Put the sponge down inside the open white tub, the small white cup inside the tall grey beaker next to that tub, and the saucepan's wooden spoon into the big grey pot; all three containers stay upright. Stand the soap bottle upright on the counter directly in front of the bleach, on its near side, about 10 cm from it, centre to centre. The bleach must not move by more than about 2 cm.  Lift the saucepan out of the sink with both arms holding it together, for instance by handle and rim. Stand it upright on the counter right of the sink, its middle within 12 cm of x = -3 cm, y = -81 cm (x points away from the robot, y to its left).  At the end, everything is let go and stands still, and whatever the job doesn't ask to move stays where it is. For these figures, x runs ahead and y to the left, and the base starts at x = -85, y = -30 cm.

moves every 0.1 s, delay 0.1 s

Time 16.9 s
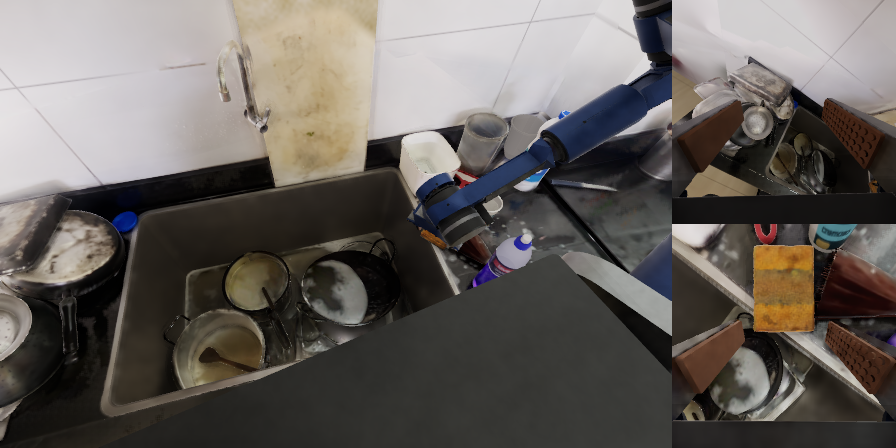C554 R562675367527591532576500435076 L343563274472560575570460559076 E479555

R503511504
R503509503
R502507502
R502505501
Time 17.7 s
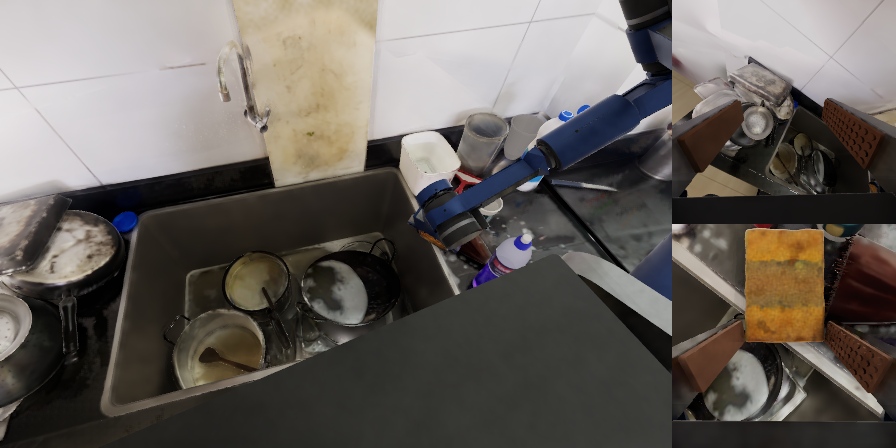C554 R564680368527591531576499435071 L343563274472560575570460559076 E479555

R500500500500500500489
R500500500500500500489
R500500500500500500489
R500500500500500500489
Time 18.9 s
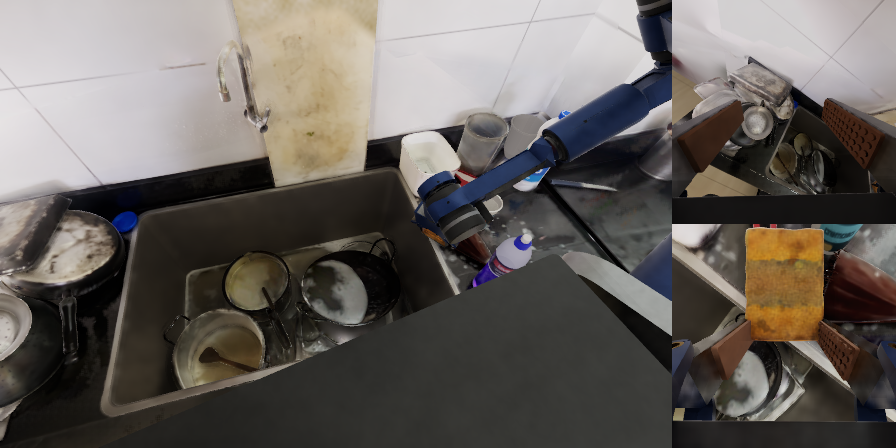C554 R563674367527591531576499435060 L343563274472560575570460559076 E479555

R499489500
R499488500
R498486499
R498486499
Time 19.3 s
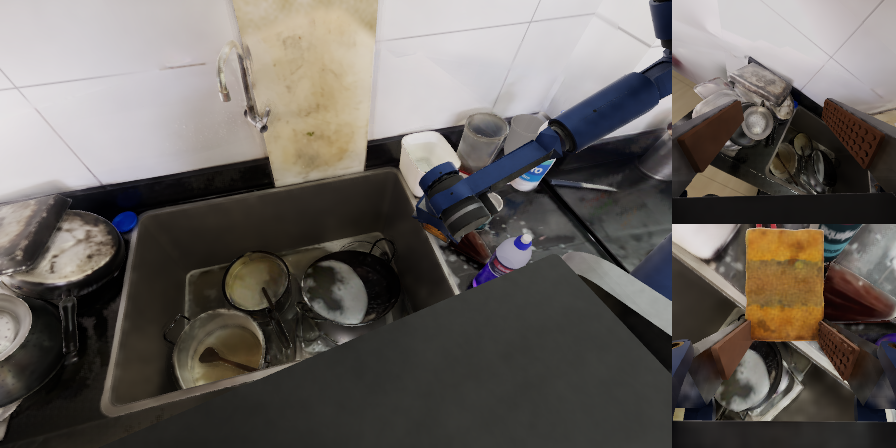C554 R562668367528591531576499435060 L343563274472560575570460559076 E479555

R498486499
R498486499
R498486499
R499488500
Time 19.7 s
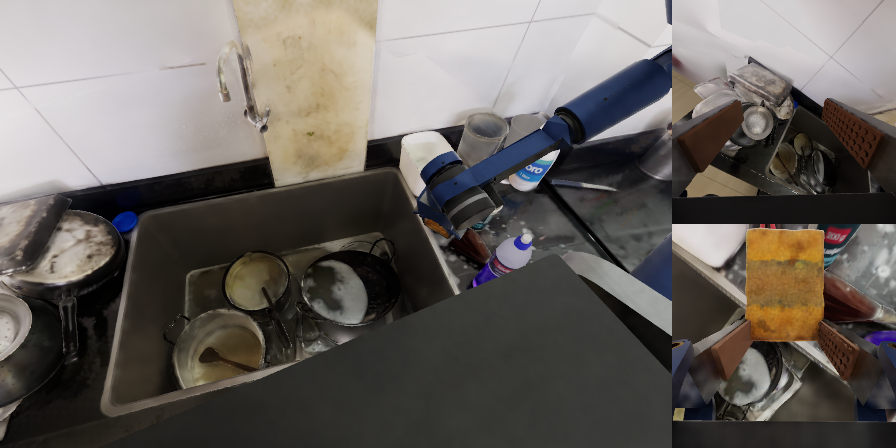C554 R562662366527591531576499435060 L343563274472560575570460559076 E479555

R499488500
R498487499
R498486499
R498486499
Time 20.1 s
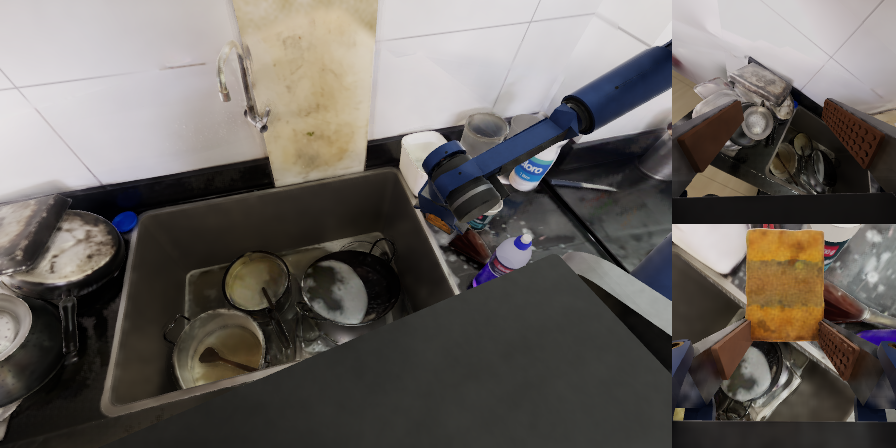C554 R561657366528591531576499435060 L343563274472560575570460559076 E479555

R498486499
R498486499
R498488499
R499494500
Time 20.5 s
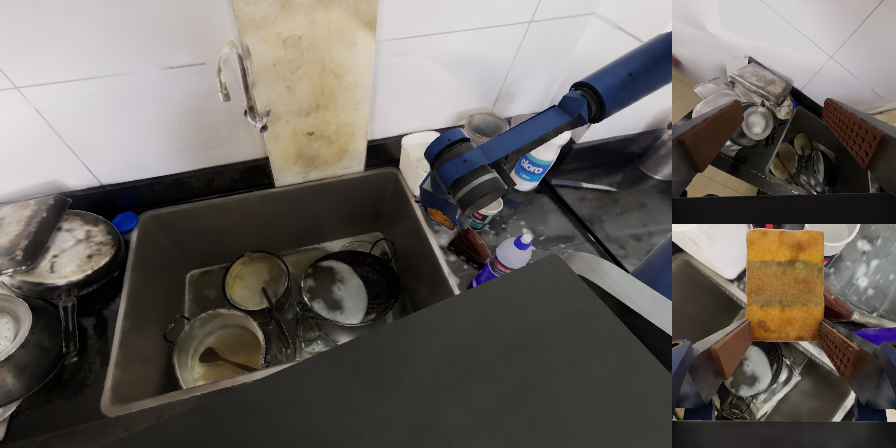C554 R561651365528591531576499435060 L343563274472560575570460559076 E479555

hold
hold
hold
R501500504501503500500
R504501514502511501500
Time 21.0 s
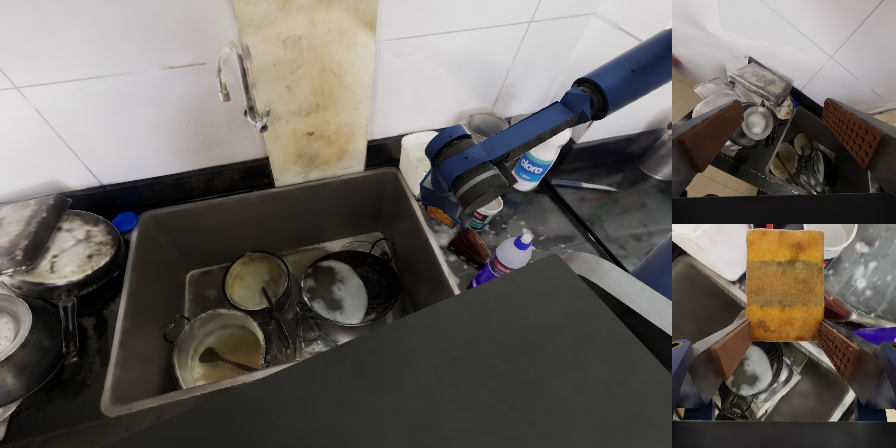C554 R561651366528591531575500434060 L343563274472560575570460559076 E479555

R508502526503522503500
R511500537505531506500
R511497546506539508500
R511493552507547510500
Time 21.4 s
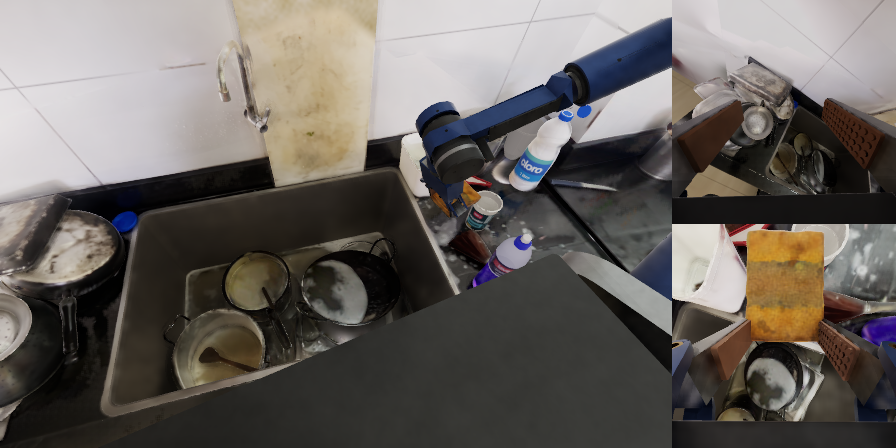C554 R564652377533591525546508411060 L343563274472560575570460559076 E479555

R507488557508551513500
R504482560509553516500
R501476561509554517500
R498471560508553518500
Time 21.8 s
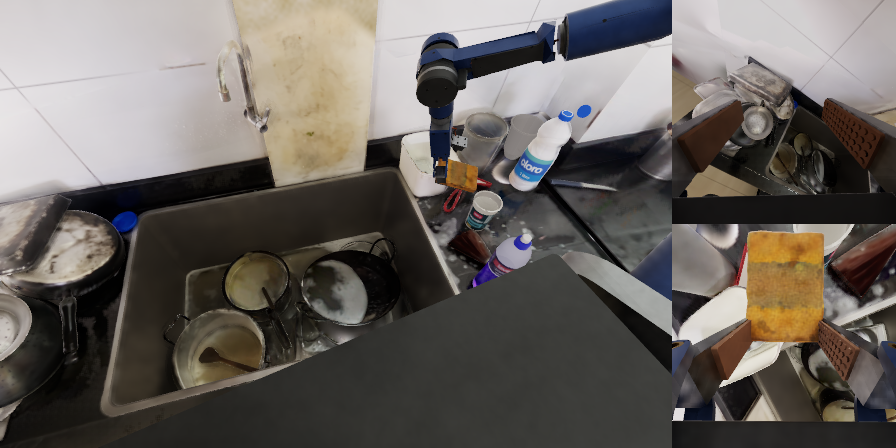C554 R566645405525596510457520412060 L343563274472560575570460559076 E479555

R495468556507548519500
R495465553506543519500
R496468545504535517500
R497474535503526513500
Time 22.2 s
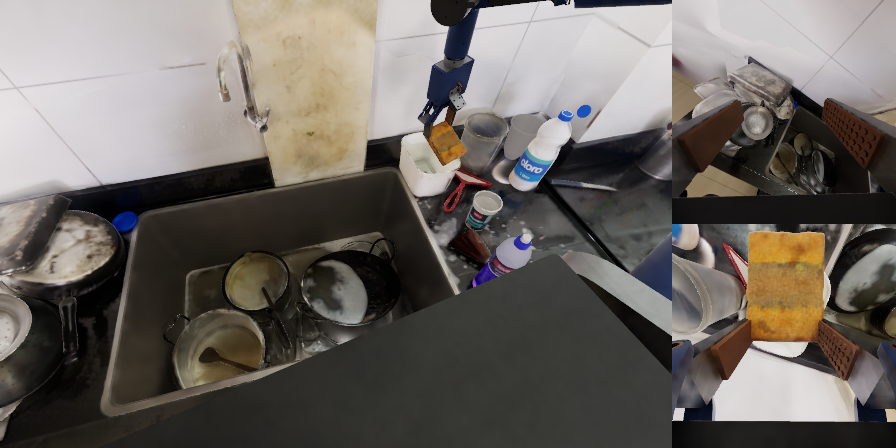C554 R564633424505600508412508454060 L343563274472560575570460559076 E479555

R498484520502515507500
R499494507501505503500
hold
hold
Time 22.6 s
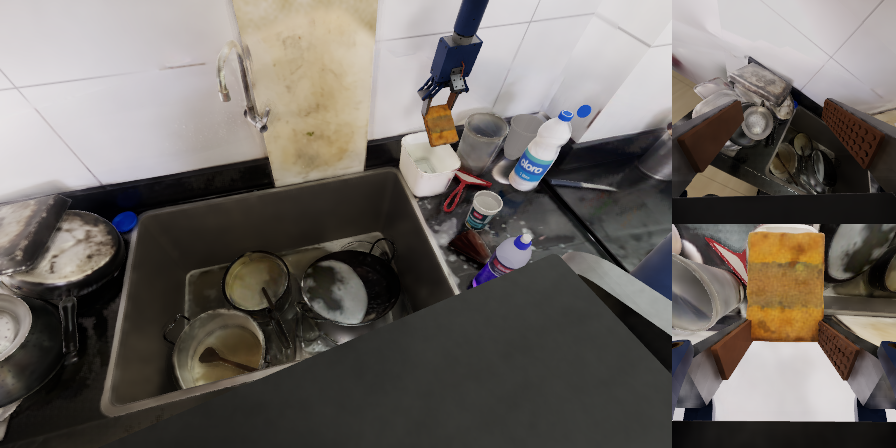C554 R563627432497599510404500472060 L343563274472560575570460559076 E479555

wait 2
R500506500
R499512500
R499515499
R499515499
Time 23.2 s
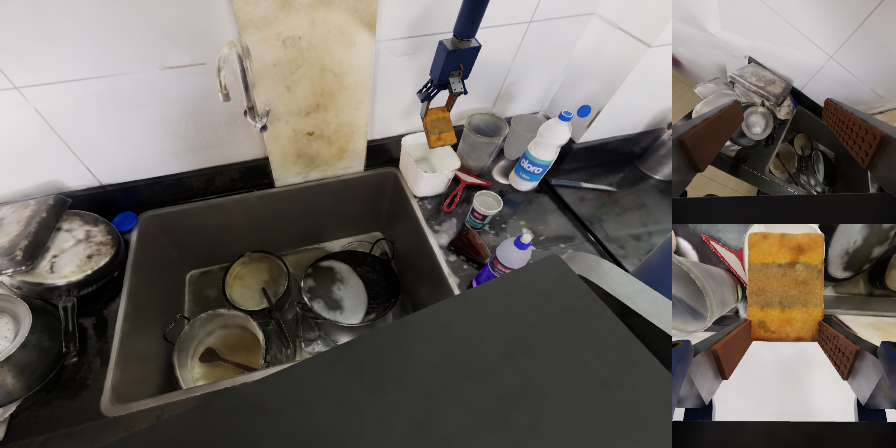C554 R562631432496599510404499472060 L343563274472560575570460559076 E479555

R499512500
R499512500
R499513499
R499514499
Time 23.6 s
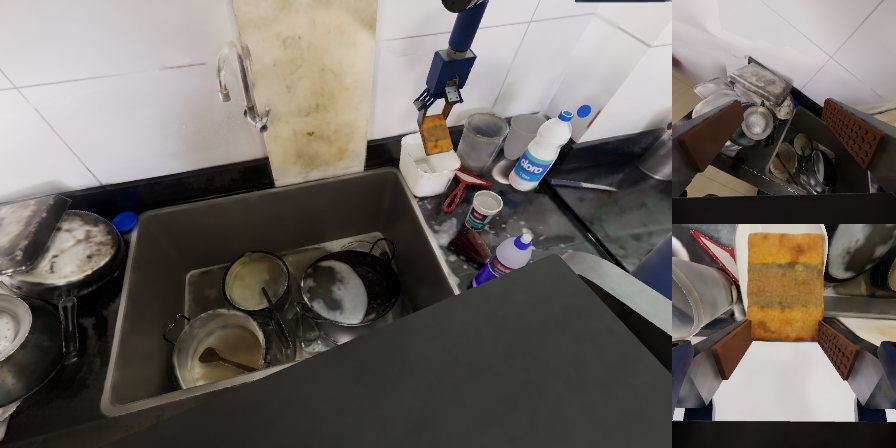C554 R561636431496599510404499472060 L343563274472560575570460559076 E479555

R499515499499500499500
R499512499
R499512500
R501513500
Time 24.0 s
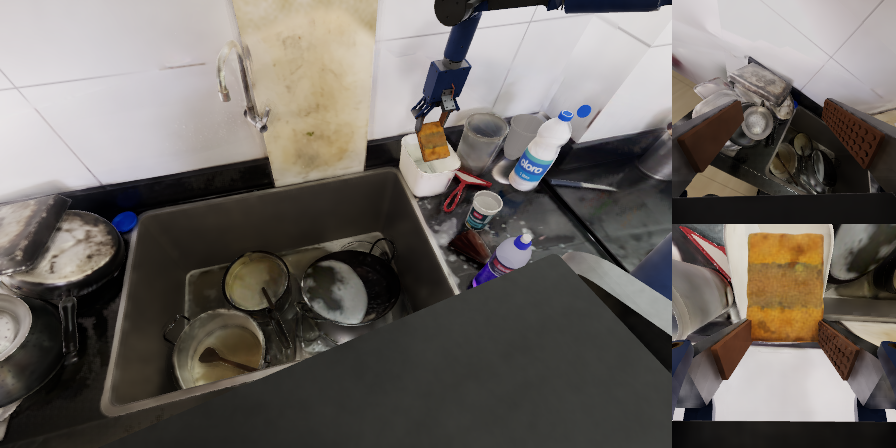C554 R561641431497600509404500472060 L343563274472560575570460559076 E479555

R501514499
R500514500
R500515500
R500514499
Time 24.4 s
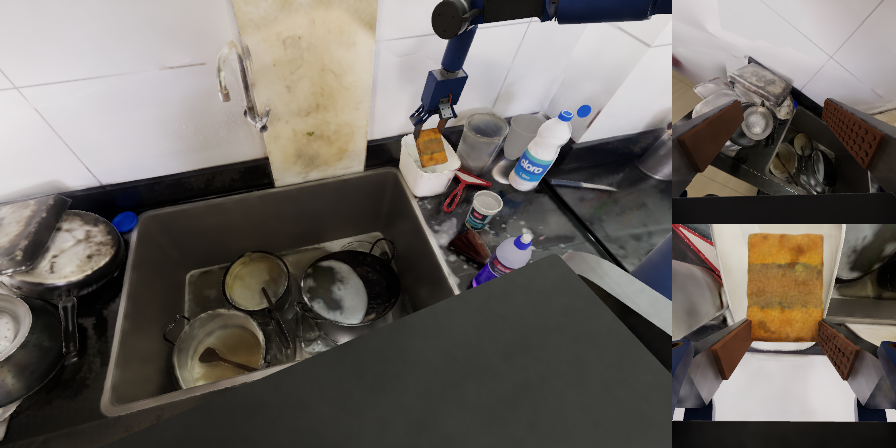C554 R561647432497600509404500472060 L343563274472560575570460559076 E479555

R501514499
R500514500
R500514500
R500513499
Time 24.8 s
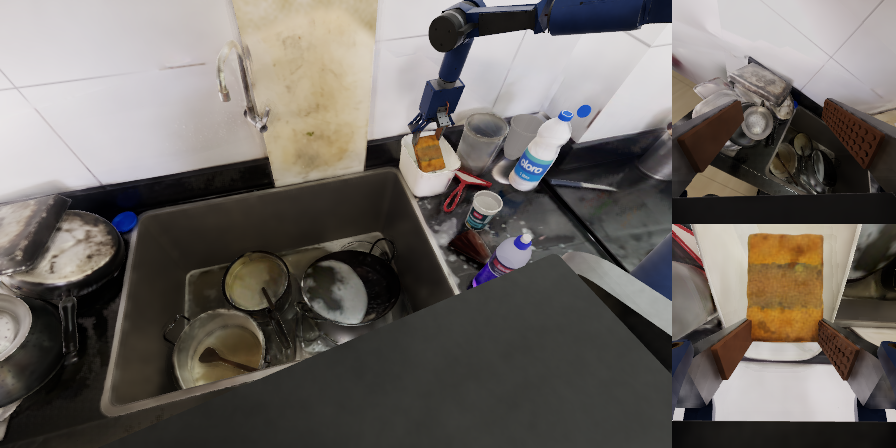C554 R561653431497600509404500472060 L343563274472560575570460559076 E479555

R500512499
R500512500
R500510500
R500508499
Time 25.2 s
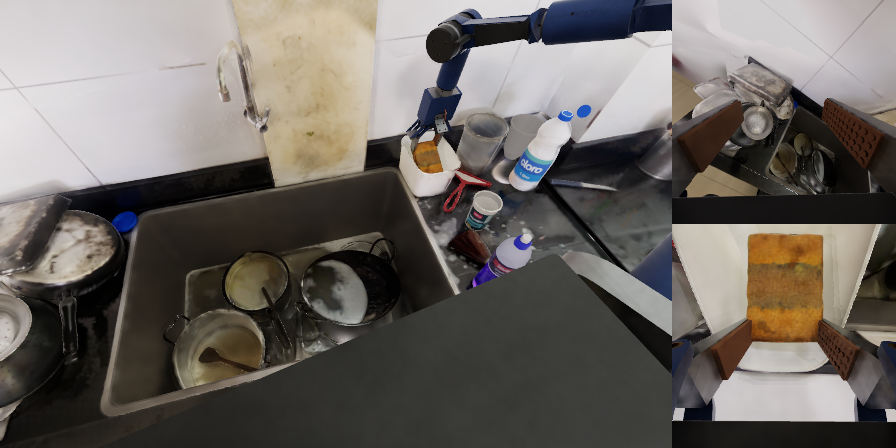C554 R561658431497600509404500472060 L343563274472560575570460559076 E479555

R500508500
R501507500
R500507500
R500506500
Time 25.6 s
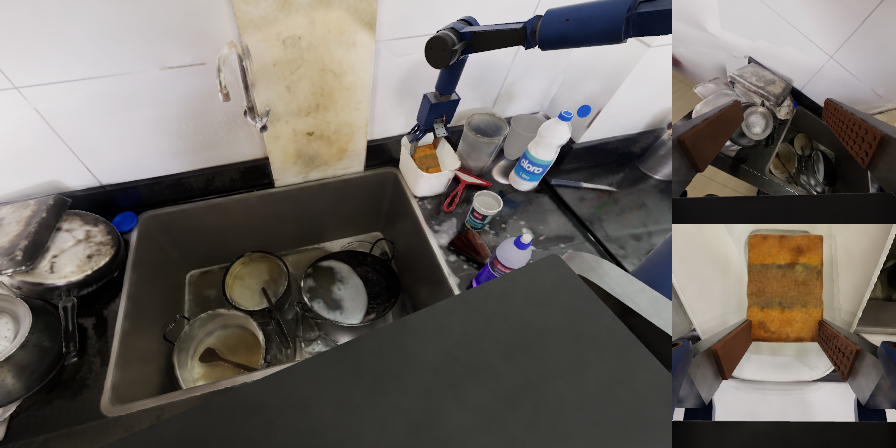C554 R561661431497600509404500472060 L343563274472560575570460559076 E479555

R500506499
R500505500
R500504500
R500504500
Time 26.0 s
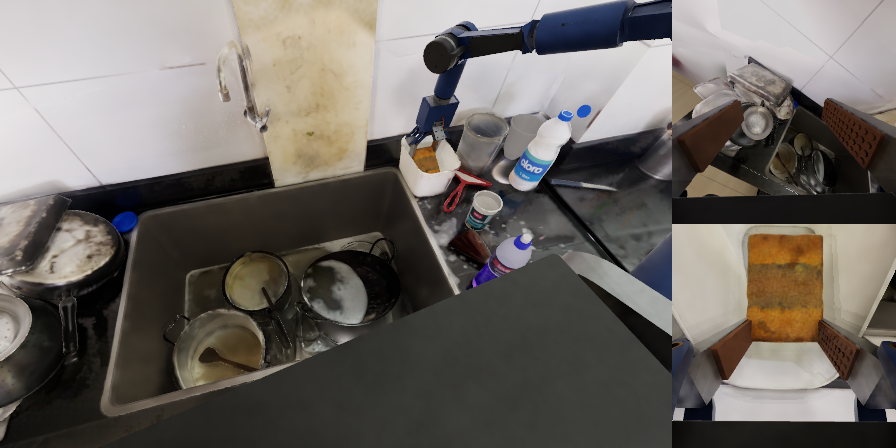C554 R561662431497600509404500472060 L343563274472560575570460559076 E479555

R500504500
R500504500
R500503500
R500503499
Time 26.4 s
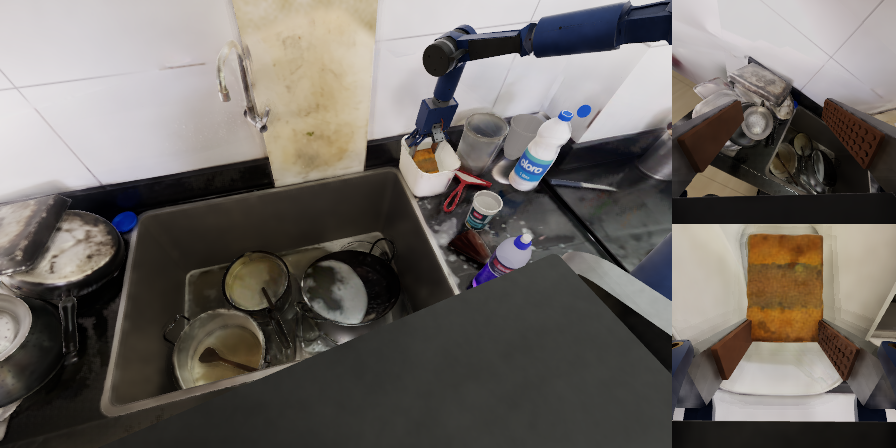C554 R561664431497600509404500472060 L343563274472560575570460559076 E479555

R500503500
R500502500
R500502500
R500503500
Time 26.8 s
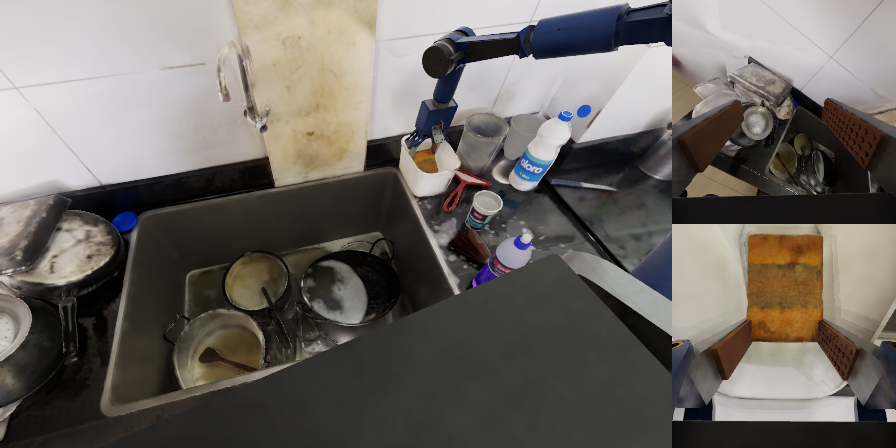C554 R561665431497600509404500472060 L343563274472560575570460559076 E479555

R500503500
R500502500
R501502500
R500503500
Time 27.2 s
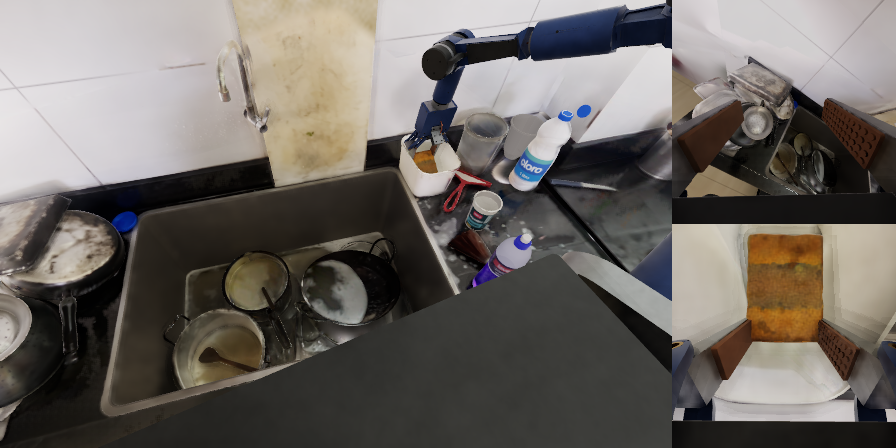C554 R561666431497600509404500472060 L343563274472560575570460559076 E479555

R500503500
hold
hold
hold
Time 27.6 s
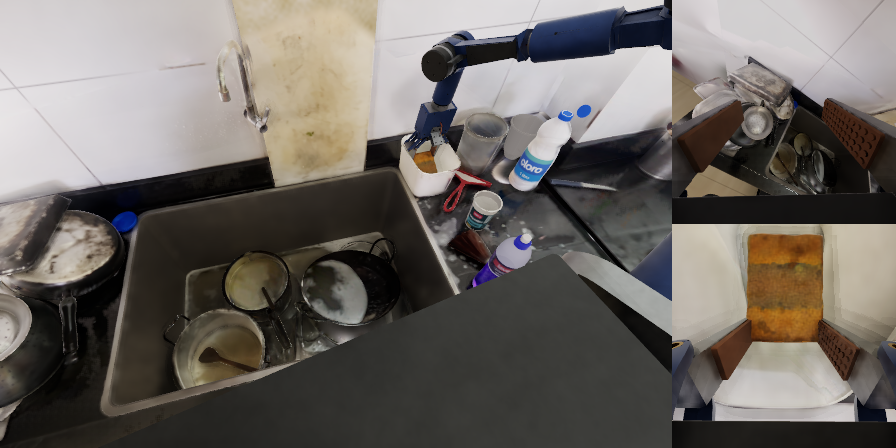C554 R561667431497600509404500472060 L343563274472560575570460559076 E479555

hold
R500500500500500500516
R500500500500500500516
R500500500500500500512
hold
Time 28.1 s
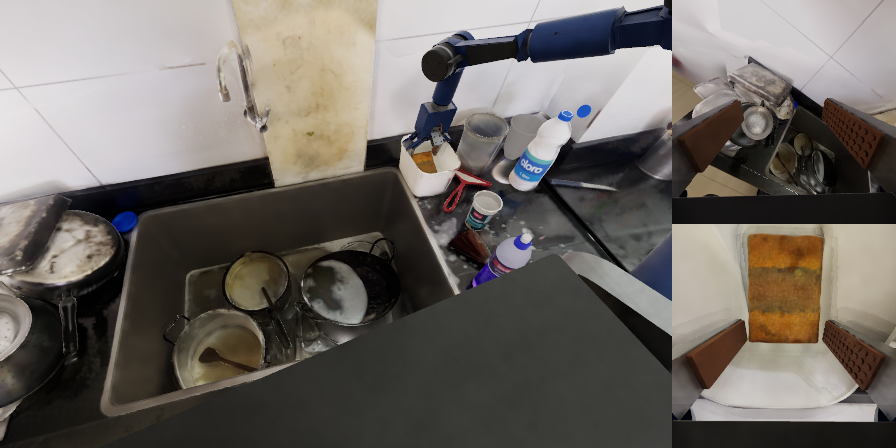C554 R561667431497600509404500472074 L343563274472560575570460559076 E479555

hold
hold
hold
R500494500
R500488500
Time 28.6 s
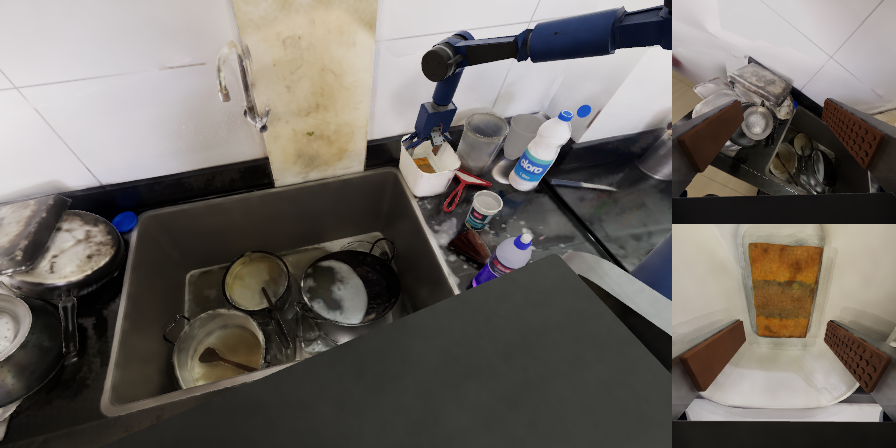C554 R561667431497600509404500472074 L343563274472560575570460559076 E479555

R500486500
R499486501
R500486501
R500490501
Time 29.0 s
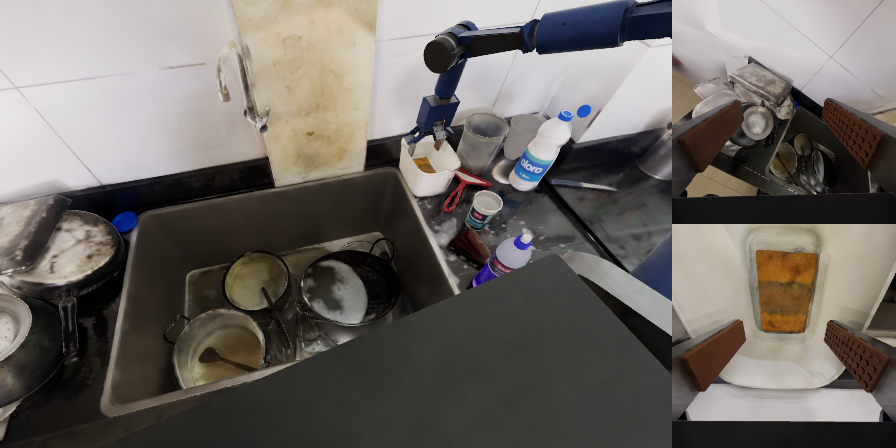C554 R561660431498600509404500472074 L343563274472560575570460559076 E479555

R500491501
R499488500
R499486500
R500486501
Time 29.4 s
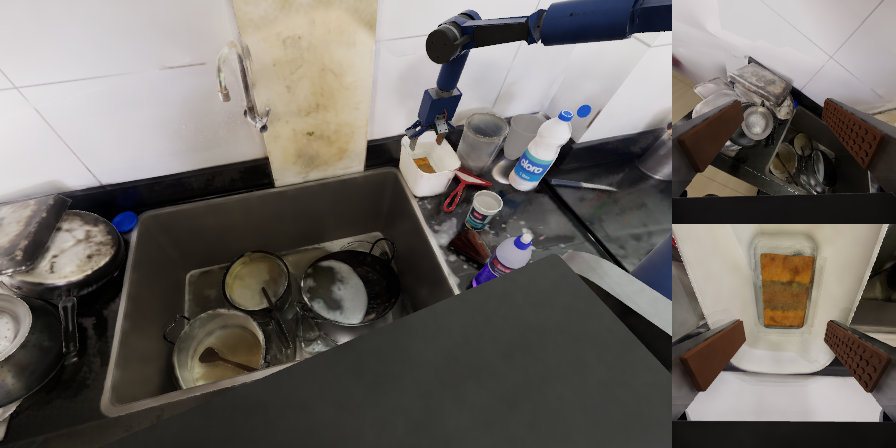C554 R561656431498600509404501472074 L343563274472560575570460559076 E479555

R500486501
R499491500
R499497500
hold
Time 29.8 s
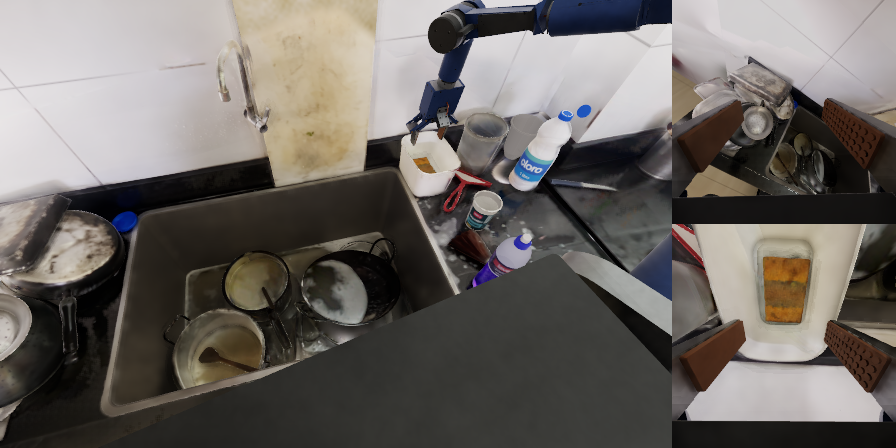C554 R561652432498600509404501472074 L343563274472560575570460559076 E479555

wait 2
R502500498
R508500494500496500500
R515501488499490499500
R521502482497486499500
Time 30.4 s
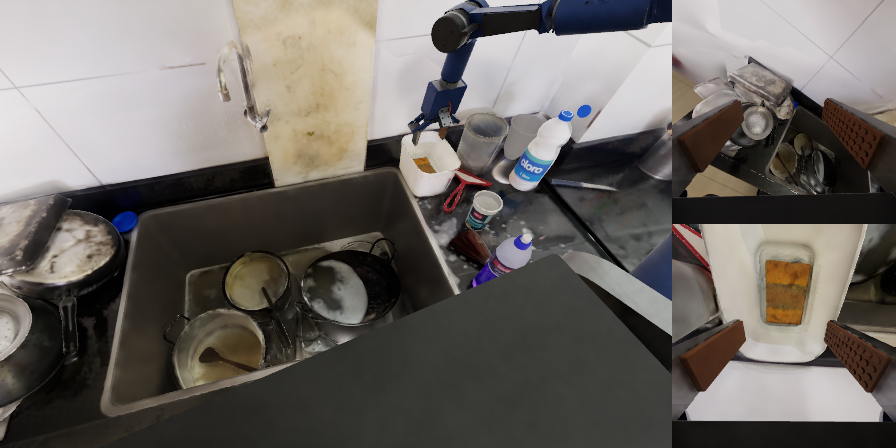C554 R563651430497600509406501467074 L343563274472560575570460559076 E479555

R526503477497483499500
R531502472497480498500
R533501467496478499500
R533500464496477500500
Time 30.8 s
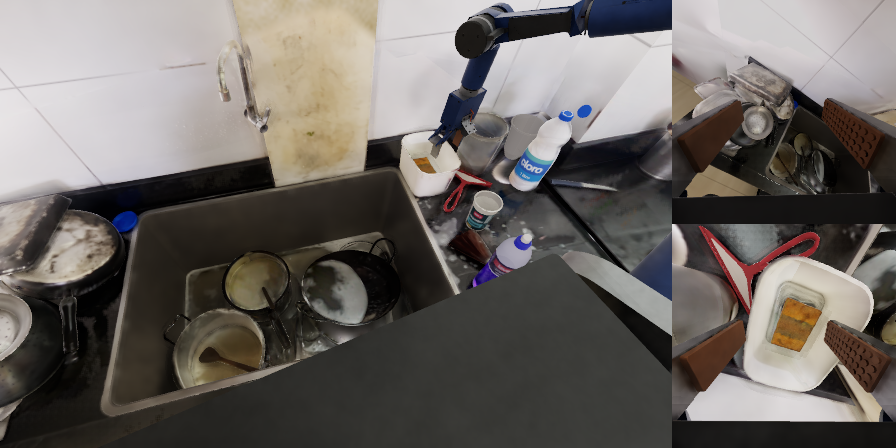C554 R576652417497600502422499437074 L343563274472560575570460559076 E479555

R532499462496477500500
R530498460496477500500
R527498461497478500500
R524497464497481500500
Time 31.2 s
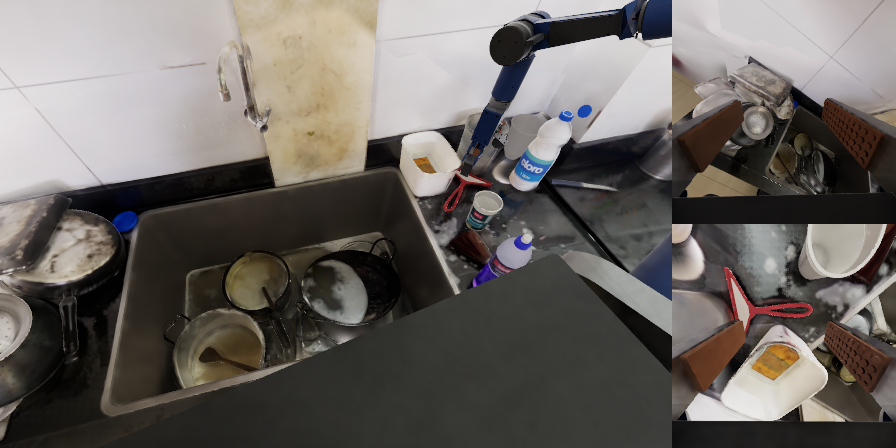C554 R589652401498600496450495414074 L343563274472560575570460559076 E479555

R520497467497483501500
R515497472498486501500
R512498479498490501500
R506499488499494501500
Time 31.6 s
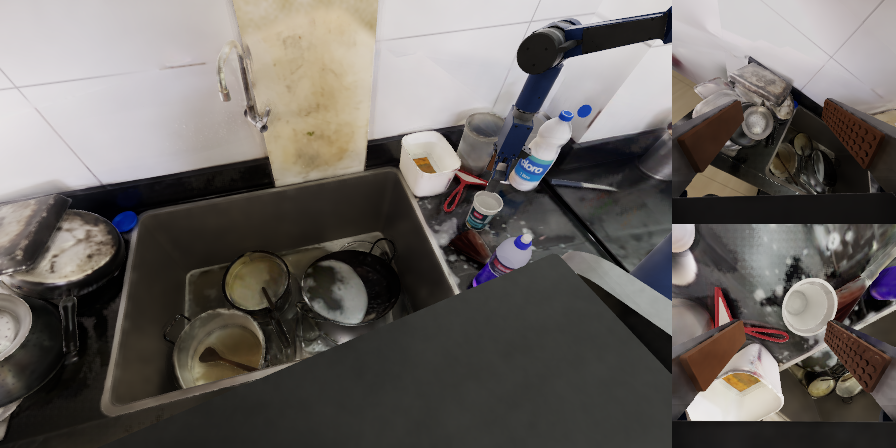C554 R596651389498600491470491405074 L343563274472560575570460559076 E479555

R503500495
R501500499
hold
hold
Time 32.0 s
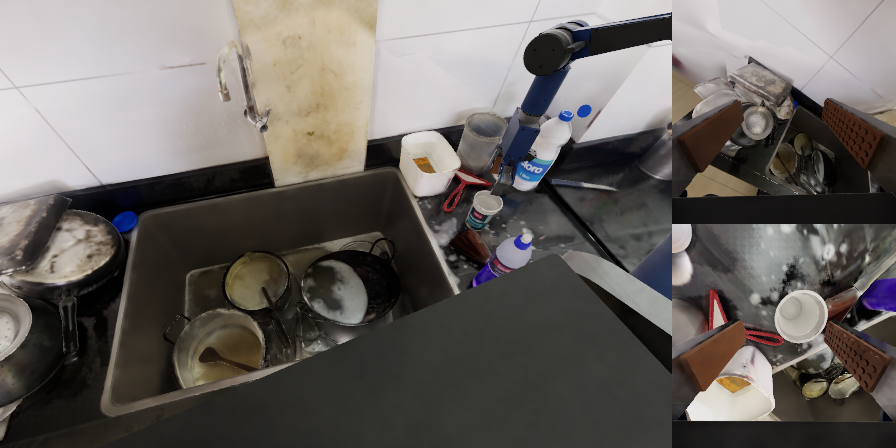C554 R596650388497600491472491404074 L343563274472560575570460559076 E479555

hold
R500506501500500500495
R501512502500500500495
R502514501500499499492
R502514501500499499492
R501509500499500500492
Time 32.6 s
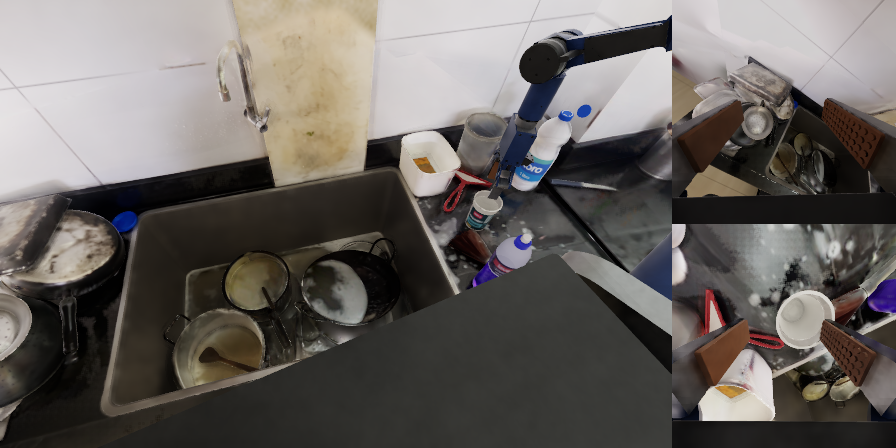C554 R597656388498600491472491404065 L343563274472560575570460559076 E479555

R501507499499500500492
R500507500500500500492
R500506500500500500492
R500504500500500500492
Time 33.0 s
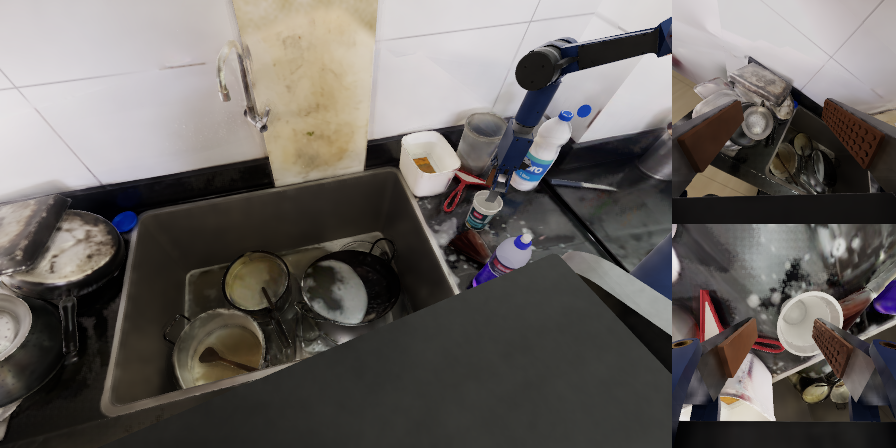C554 R597658388498600491472491404053 L343563274472560575570460559076 E479555

R500502500500500500492
R500501500500500500492
R500500500500500500492
R500500500500500500492
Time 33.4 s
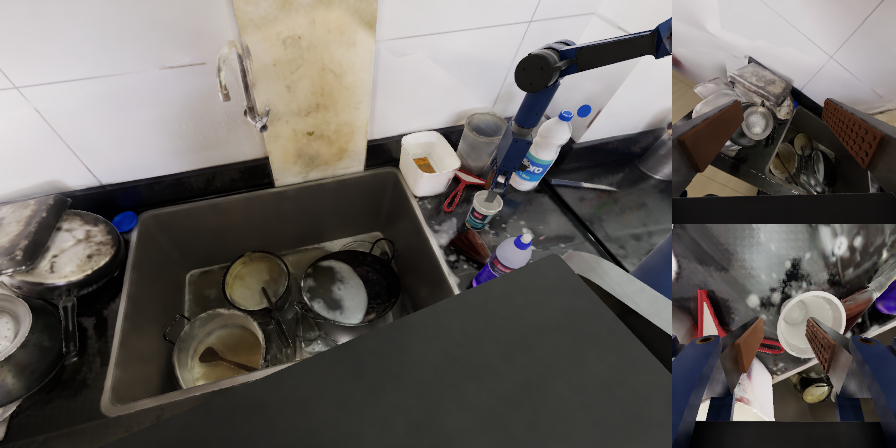C554 R597659388498600491472490404041 L343563274472560575570460559076 E479555

R500500500500500500492
R500500500500500500492
R500500500500500500492
R500500500500500500492
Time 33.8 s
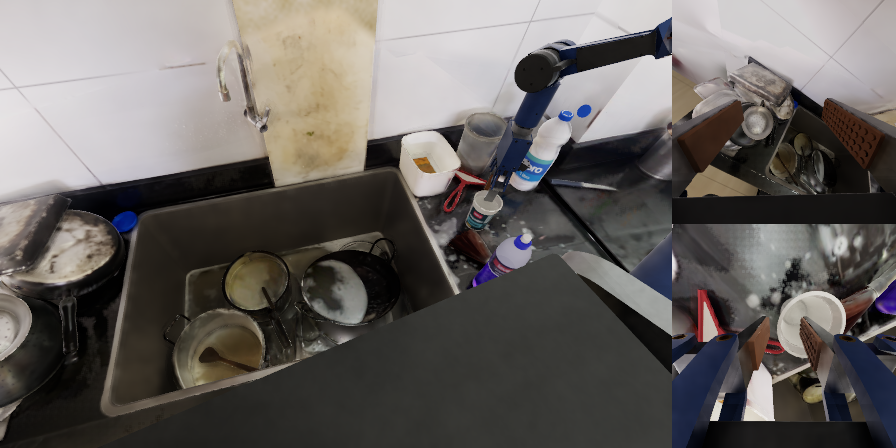C554 R597659388498600491472490404030 L343563274472560575570460559076 E479555

R500500500500500500492
R500501500500500500492
R500501500500500500492
R500500500500500500492
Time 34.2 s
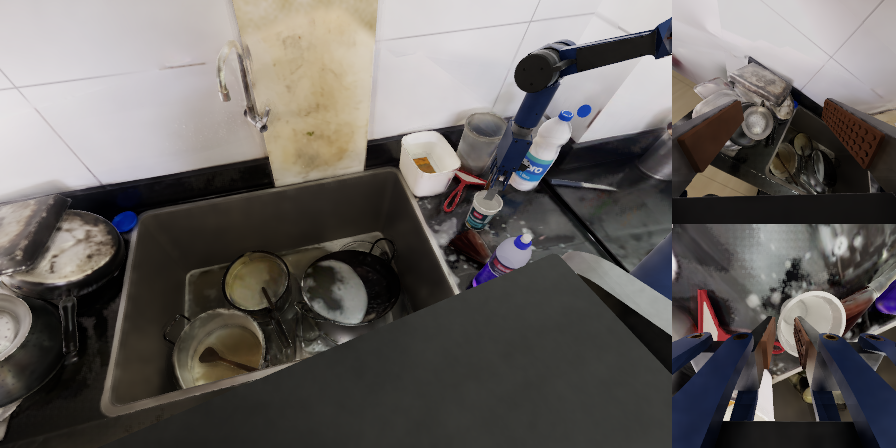C554 R597659388498600491472490404016 L343563274472560575570460559076 E479555

R500500500500500500493
R500500500500500500495
R500500500500500500495
R500500500500500500495
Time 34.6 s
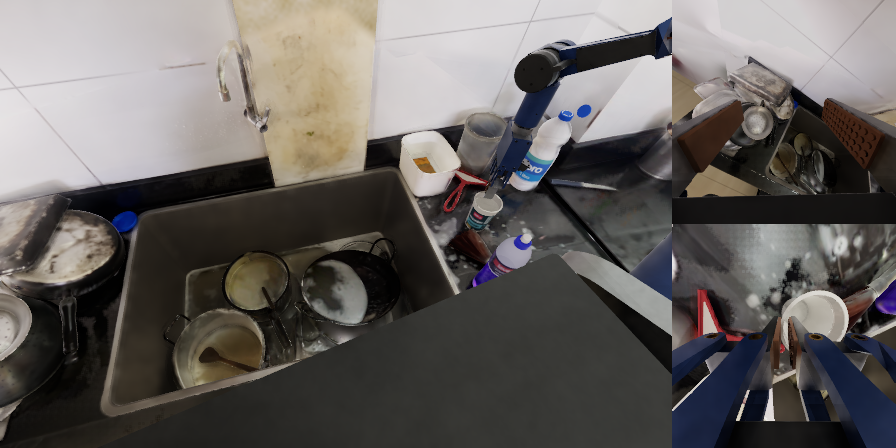C554 R597659388498600491472490404004 L343563274472560575570460559076 E479555

hold
hold
hold
R500494500500500500506
R500488500
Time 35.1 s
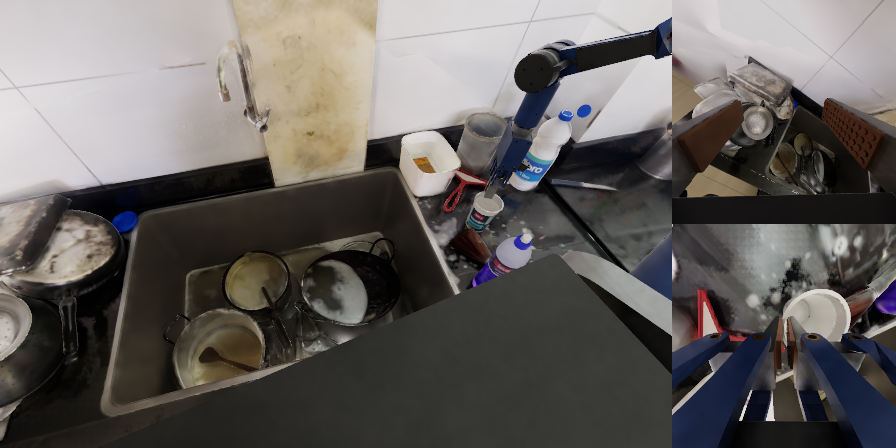C554 R597658388498600491472490404004 L343563274472560575570460559076 E479555

R500486501
R500486501
R500486501
R499486501
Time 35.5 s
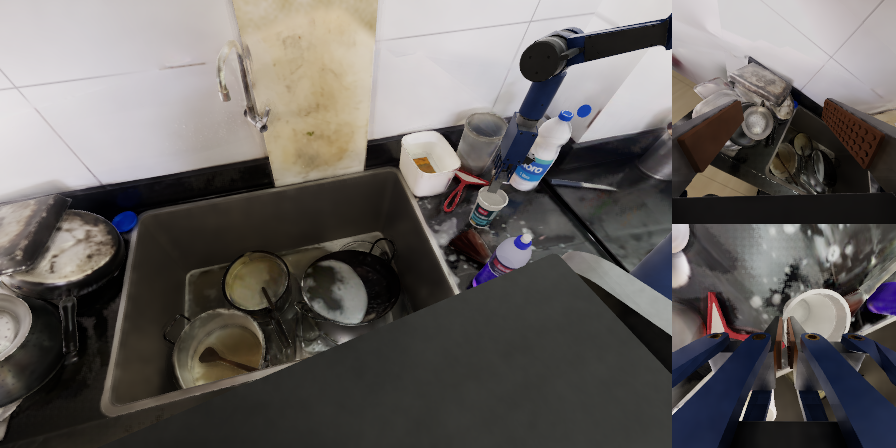C554 R598652388498600491472491404004 L343563274472560575570460559076 E479555

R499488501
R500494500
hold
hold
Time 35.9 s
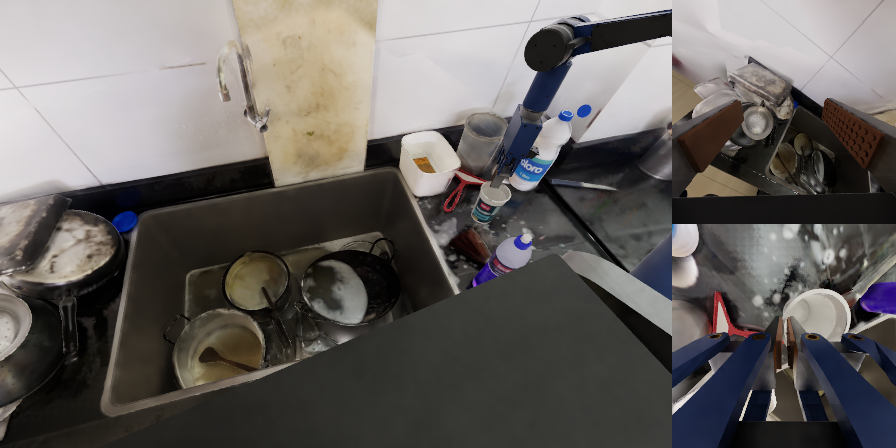C554 R597649389498600491472491404004 L343563274472560575570460559076 E479555

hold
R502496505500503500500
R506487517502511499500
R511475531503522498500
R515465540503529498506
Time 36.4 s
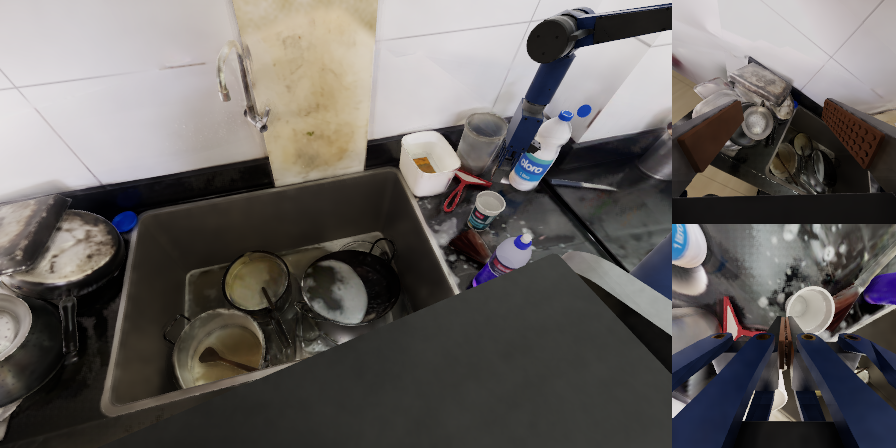C554 R599645393498600492460492409000 L343563274472560575570460559076 E479555

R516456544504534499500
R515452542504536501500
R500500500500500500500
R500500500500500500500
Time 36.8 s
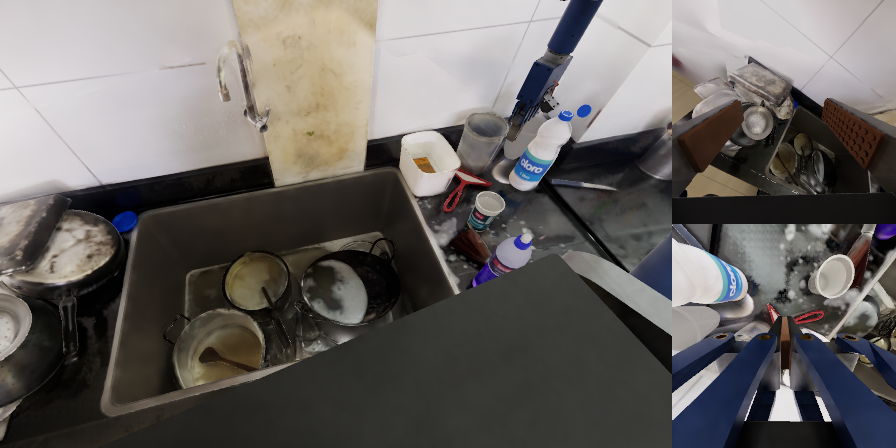C554 R604631408498600498430497428000 L343563274472560575570460559076 E479555

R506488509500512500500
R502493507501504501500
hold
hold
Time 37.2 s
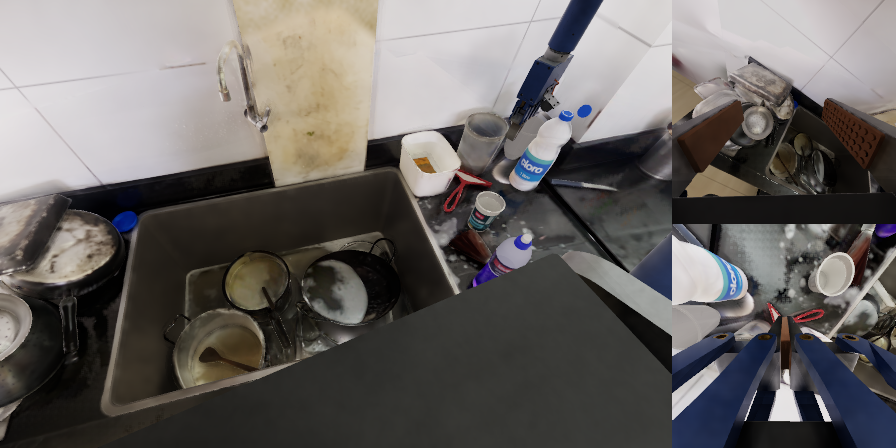C554 R605629409497600498423497436000 L343563274472560575570460559076 E479555

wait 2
R499504496500498500540
R497508492500496500540
R498510490499496500540
R498510489499496500520
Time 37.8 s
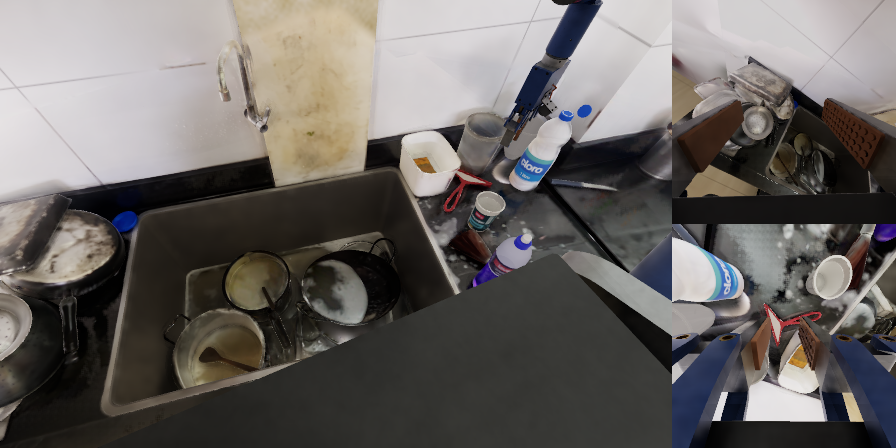C554 R604632406497600497427496432042 L343563274472560575570460559076 E479555

R498510490499496500507
R498510490499496501500
R498510490500497501500
R498509490500497500500
